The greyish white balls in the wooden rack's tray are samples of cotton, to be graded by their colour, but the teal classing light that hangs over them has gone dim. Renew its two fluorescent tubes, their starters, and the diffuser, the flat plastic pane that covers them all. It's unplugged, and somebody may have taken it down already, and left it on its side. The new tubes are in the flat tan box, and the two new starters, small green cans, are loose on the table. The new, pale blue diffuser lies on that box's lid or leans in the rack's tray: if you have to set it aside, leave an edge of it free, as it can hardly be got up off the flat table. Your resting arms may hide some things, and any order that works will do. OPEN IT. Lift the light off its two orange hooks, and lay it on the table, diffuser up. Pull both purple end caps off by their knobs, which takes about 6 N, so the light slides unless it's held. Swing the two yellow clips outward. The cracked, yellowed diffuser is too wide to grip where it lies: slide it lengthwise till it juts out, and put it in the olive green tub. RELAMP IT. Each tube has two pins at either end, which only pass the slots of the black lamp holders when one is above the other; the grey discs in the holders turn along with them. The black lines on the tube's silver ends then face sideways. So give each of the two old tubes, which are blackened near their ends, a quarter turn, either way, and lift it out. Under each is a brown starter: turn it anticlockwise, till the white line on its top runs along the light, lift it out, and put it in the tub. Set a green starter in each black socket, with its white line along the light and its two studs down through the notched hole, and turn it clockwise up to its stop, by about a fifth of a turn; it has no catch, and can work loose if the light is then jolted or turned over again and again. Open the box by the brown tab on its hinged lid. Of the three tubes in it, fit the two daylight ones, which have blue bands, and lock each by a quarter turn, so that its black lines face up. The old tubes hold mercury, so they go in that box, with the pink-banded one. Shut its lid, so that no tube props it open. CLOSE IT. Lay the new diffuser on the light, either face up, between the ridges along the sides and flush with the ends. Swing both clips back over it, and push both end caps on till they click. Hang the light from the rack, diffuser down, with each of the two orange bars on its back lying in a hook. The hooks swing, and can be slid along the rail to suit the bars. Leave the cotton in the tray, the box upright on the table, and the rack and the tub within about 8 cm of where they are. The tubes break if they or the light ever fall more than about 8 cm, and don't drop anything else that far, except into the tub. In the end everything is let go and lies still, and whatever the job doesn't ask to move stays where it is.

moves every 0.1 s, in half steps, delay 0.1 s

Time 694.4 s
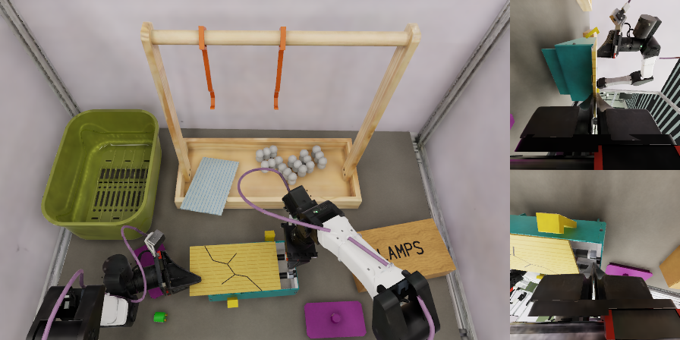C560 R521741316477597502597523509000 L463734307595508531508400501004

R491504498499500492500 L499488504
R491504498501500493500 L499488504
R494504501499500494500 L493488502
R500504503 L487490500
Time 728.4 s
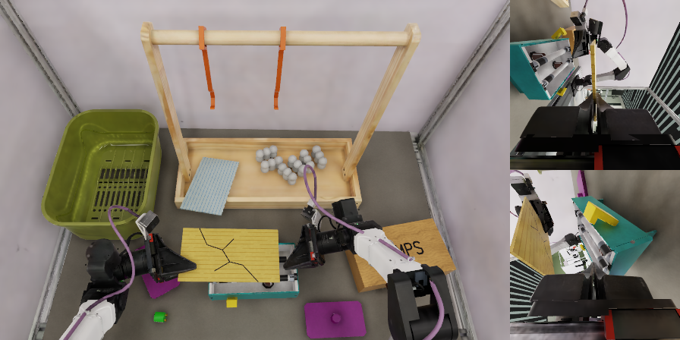C560 R519733313408539493539592501000 L464705308596505527504400501004

R579474474499494476500 L471442523479472516497
R591490466499494463500 L457448530475462521497
R577502460498494465500 L461474528473466519497
R583504460500494459500 L458490525466464522497
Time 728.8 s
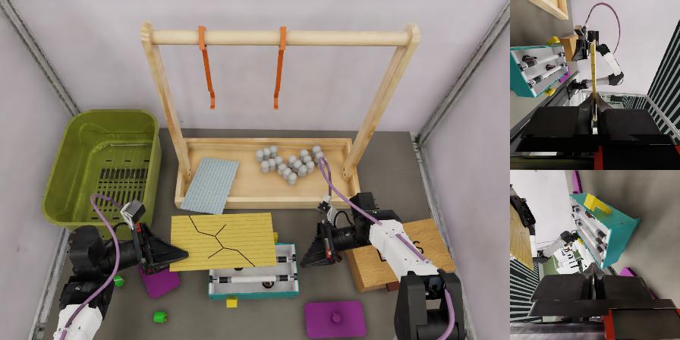C560 R530730313414550494550587505000 L459690312591512539511401504004

R588506464505494457500 L457498524464462522497
R578504471506496461500 L459500521468466520497
R587502473508498460540 L455490523472464521497
R591504472509496455540 L452490523472464521497
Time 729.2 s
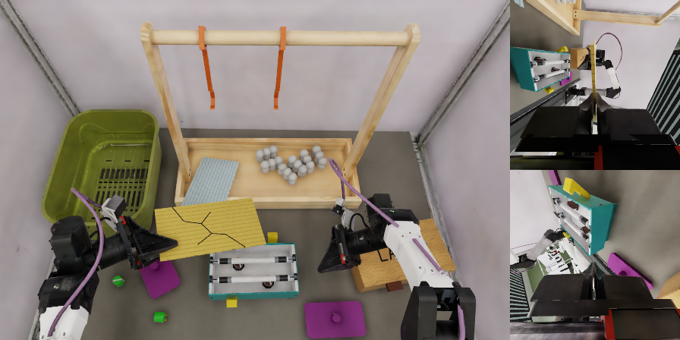C560 R540730310423563496563577508003 L455686314584524549517403518004

R581504474506496461540 L456494521475468518497
R589502475506496458531 L447490529476464522497
R593504473506496455527 L441494534475462524497
R579504474505496463516 L448498532479466522497
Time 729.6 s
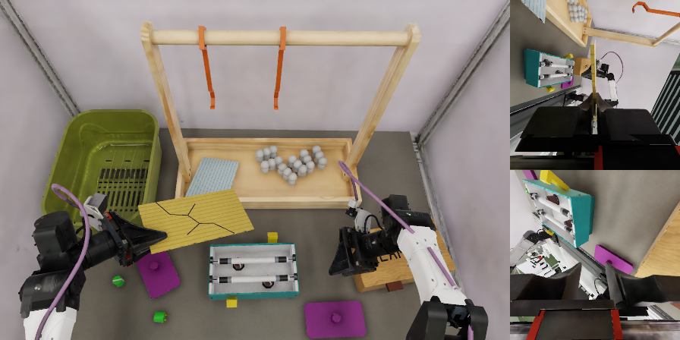C560 R553731309438578501578562514067 L448681318571537559522407531004

R585502472505496460500 L442496535481464523497
R591502472507496457500 L441498534481464523497
R579504474504496464500 L445500532483468520497
R585504472505498460500 L438498537484466523497
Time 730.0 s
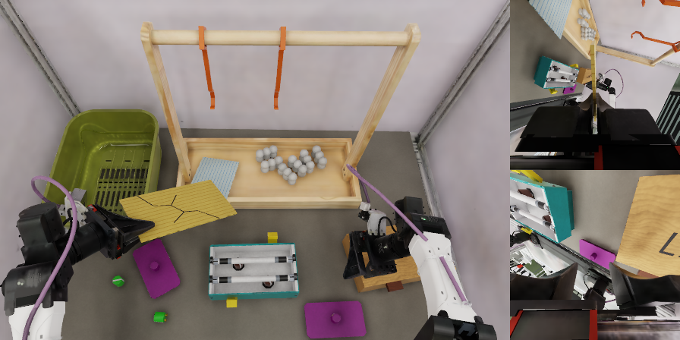C560 R563731307451587506586547517067 L442677321559546566525412539004

R590506470505496457500 L434500536481462523497
R577506470502498463500 L442502532483468520497
R585508469502498460500 L432500537482464522497
R591512466502498457500 L427504538482462522497
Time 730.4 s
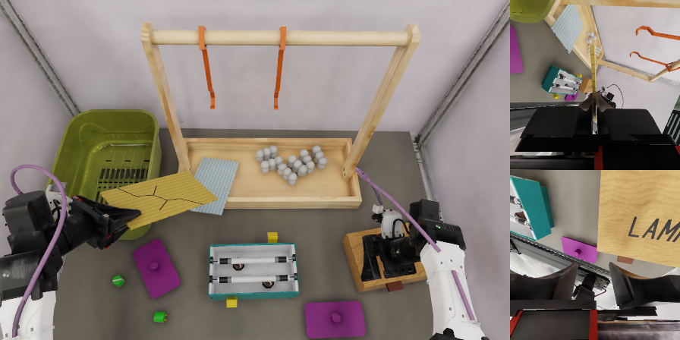C560 R574730306468594513593530520067 L435674325545555570528417547004

R578518469499498463500 L435502534485466518497
R584518474505500460500 L424502541483464520497
R588518485510500459500 L417504543482462522497
R576518487508500465500 L424502541485466518497
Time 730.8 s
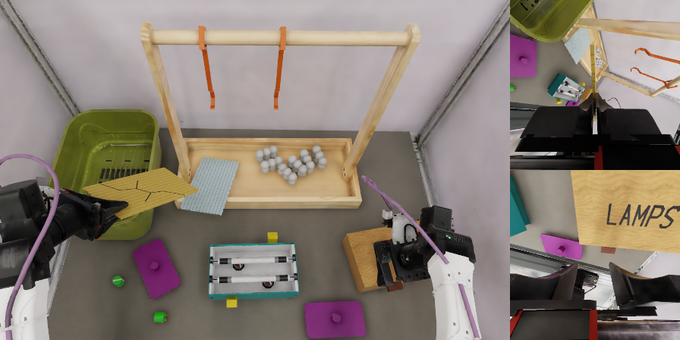C560 R584730304484597517597512521067 L427672330529563572529422556004

R553538487502502476500 L418508546487466518497
R526562485495502488500 L415512546487468518497
R511580478488502495500 L410506552489466519497
R508562481490502497500 L404508563493470518497
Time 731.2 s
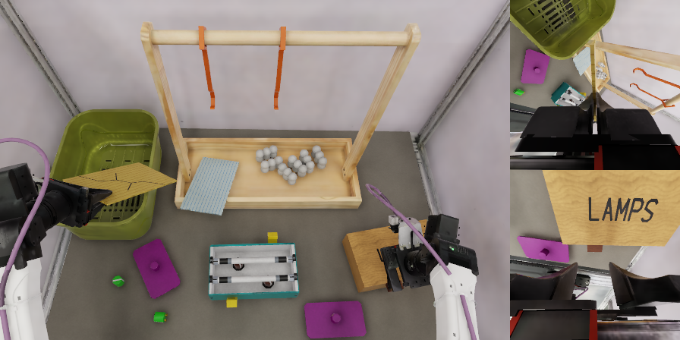C560 R591734302494598521598501521067 L418671336514569571527428564004

R510538491494502498500 L405516564494472516497
R509522495 L402518564497474516497
R509520492494502498500 L424514551498480514497
R507520488493502499500 L428520552503484515497
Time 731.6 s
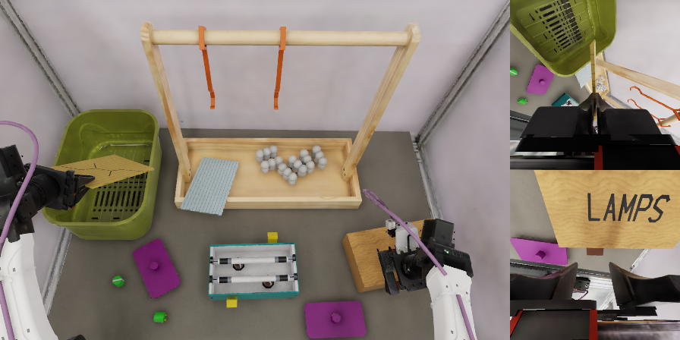C560 R591737302495598521598501521067 L406672344503572570523432569004

R506520487491502498500 L427524556507486514497
R504518485492502501500 L415530567510486516497
R503514490493500499500 L426530561508488515497
R502506494 L431554557505490512497
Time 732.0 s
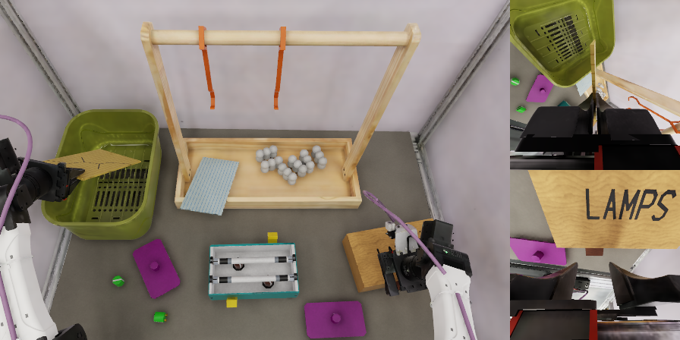C560 R591739301495598518598501520067 L399674350496570571522431569004

L438568553505492512497
L435576553508492512497
L442580545508492512497
L450578539511494512497
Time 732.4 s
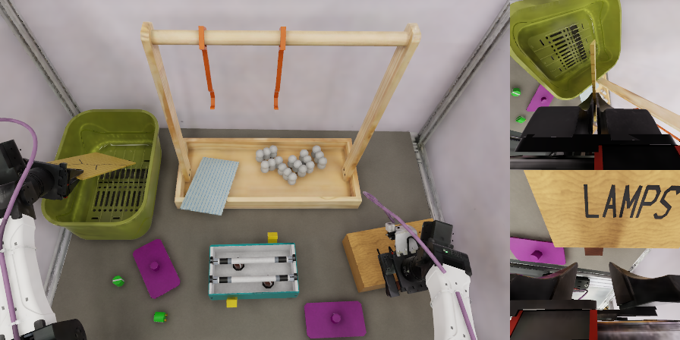C560 R592740301495598517598501520067 L393686355494572569520433571004

L460576532511496512497
L468548523514496512497
L474528512514496512497
L478512508514496512497
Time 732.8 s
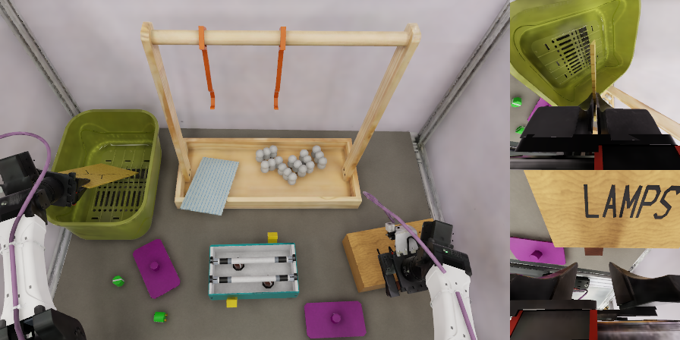C560 R592740301496598517598501520067 L390701358494574567519435574004

L482514500509496510497
L483518499506496508497
L481520497504496508497
L481518497504496508497
